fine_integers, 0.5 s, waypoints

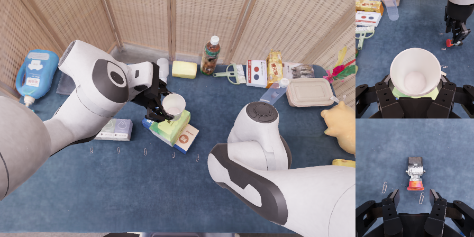R 411 -171 71, -17 -5 -98, -31 95 1, 52. L 538 64 208, 5 -65 -76, -100 -10 2, 65. Camera 261 20 819, 36 2 -93, 11 -99 2
41094,-17143,7125,4730,-29304,326,5172,53797,6351,20828,19054,-17160,6906,6546

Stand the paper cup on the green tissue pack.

41096,-17143,7125,4719,-29305,328,5226,51999,7165,20502,19068,-17428,6924,6500
